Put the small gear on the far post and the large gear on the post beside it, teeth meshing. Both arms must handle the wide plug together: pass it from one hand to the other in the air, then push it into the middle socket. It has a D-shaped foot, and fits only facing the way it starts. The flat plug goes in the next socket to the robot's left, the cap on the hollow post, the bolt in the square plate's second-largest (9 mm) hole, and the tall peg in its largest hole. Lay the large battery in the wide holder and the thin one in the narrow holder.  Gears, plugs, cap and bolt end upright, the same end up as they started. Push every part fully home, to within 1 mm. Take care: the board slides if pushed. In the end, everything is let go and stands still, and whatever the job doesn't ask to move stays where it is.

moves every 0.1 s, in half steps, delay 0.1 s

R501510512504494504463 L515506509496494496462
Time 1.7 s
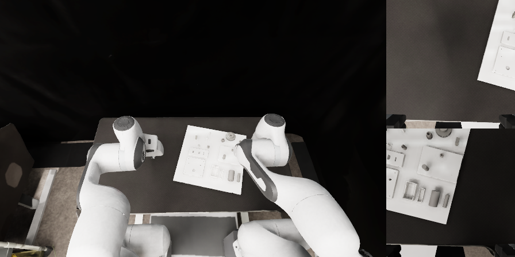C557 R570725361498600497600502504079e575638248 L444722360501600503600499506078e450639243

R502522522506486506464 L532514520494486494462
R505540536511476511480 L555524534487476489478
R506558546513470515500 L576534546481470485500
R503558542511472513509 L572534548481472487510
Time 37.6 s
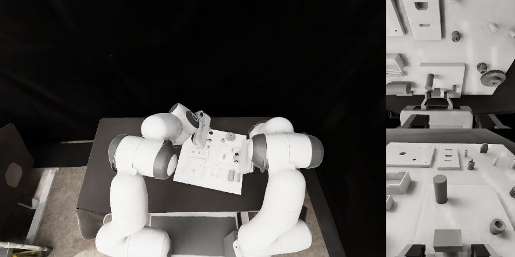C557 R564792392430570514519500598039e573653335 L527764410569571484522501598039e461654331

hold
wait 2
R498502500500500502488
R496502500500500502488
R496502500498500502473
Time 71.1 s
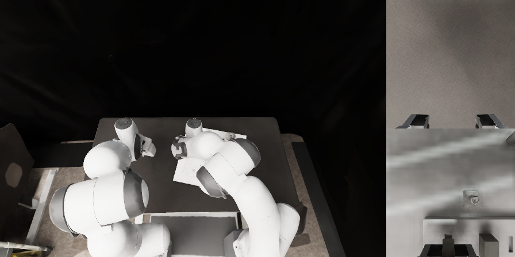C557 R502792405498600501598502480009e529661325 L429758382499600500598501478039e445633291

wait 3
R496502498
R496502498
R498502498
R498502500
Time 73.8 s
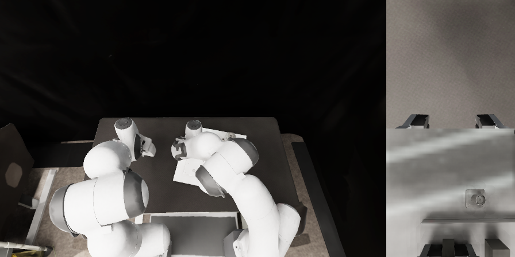C557 R502795404498600501598502479009e528663326 L429758382499600500598501478039e445633291

R500500500500500500492
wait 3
R500500500500500500514
R500500500500500500513
R500500500500500500513
hold
hold
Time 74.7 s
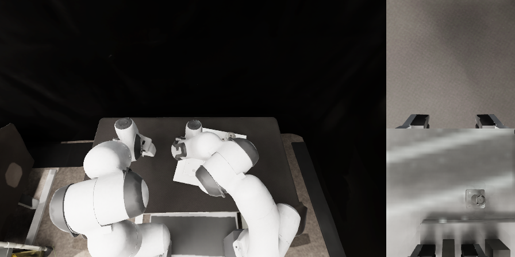C557 R502795404498600501598502479022e528663326 L429758382499600500598501478039e445633291

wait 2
R500476500
R500450500
R523428506
R545410508
R573434510496498496509
R589464507496496496509
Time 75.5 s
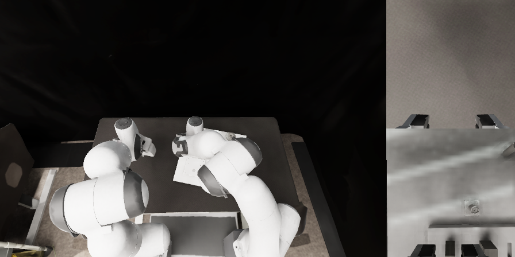C557 R503788408496600503597504478023e530660325 L429758382499600500598501478039e445633291

R592492501496496496507
R584508499496494494500
R560506493496494496500
R544504494498494496500
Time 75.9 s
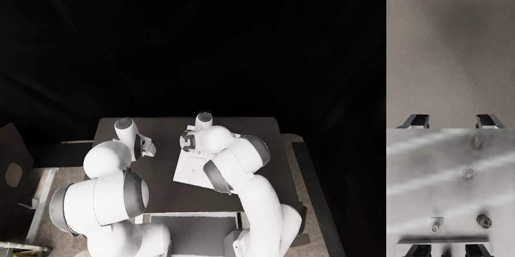C557 R515787411497600501597503477029e535658327 L429758382499600500598501478039e445633291

R536506495
R532506495
R532508497
R530508498
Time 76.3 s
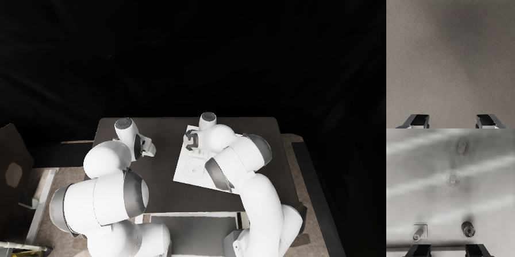C557 R520787412498600501598503478029e536658328 L429758382499600500598501478039e445633291

R526508498
R524508496
R522508496
R520506494
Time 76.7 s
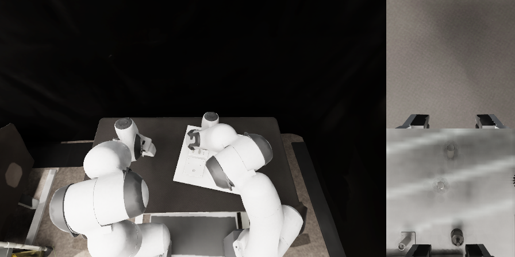C557 R523789413498600501598502478029e537659329 L429758382499600500598501478039e445633291

R514504495
R509502493
R505500492
R503500492
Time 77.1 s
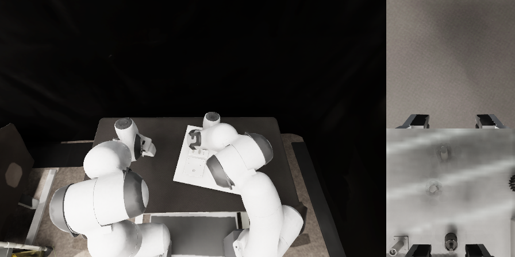C557 R525789413498600501598502478029e538659330 L429758382499600500598501478039e445633291

R503500492
R505498492
R506498494
R504496496
R502494496
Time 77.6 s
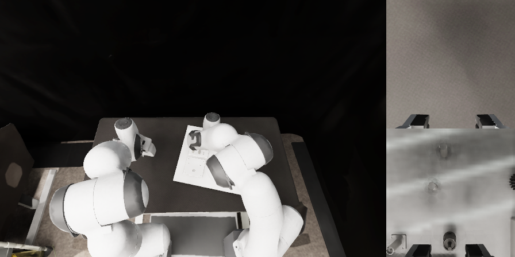C557 R525790412498600501598502480029e538659330 L429758382499600500598501478039e445633291

R500494498
R500494498
R500494498
R500496498
